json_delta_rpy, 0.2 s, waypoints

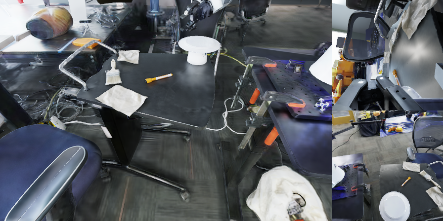R 471 -419 129, 71 66 -26, -3 -34 -94, 63. Camera 438 463 377, 10 -71 -70, -99 -13 -1

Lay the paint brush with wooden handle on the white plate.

{"arm": {"position": {"x": 46.1, "y": 54.9, "z": 14.3}, "rotation": {"roll": -18.3, "pitch": 2.2, "yaw": 16.7}, "grip": 0.91}}
